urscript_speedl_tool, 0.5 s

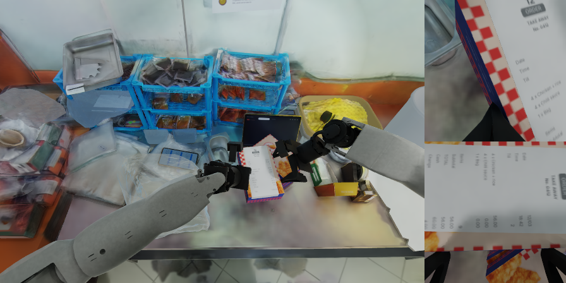R 220 615 329, -57 82 -4, -9 -1 100, 89. L 96 633 309, 43 80 41, 90 -32 -30, 0. Base. Head 0 55. Camera 849, 0 82 58, 100 0 0

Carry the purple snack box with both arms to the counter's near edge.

speedl(in_tool([0.091, -0.168, 0.093, -0.30, -0.01, 0.39]), a=5) # right
rq_move(0) # right
speedl(in_tool([-0.120, -0.069, -0.090, 0.04, -0.03, 0.13]), a=5) # left
rq_move(255) # left
set_base([0.000, 0.000, 0.000])
set_head([0.00, 0.00])
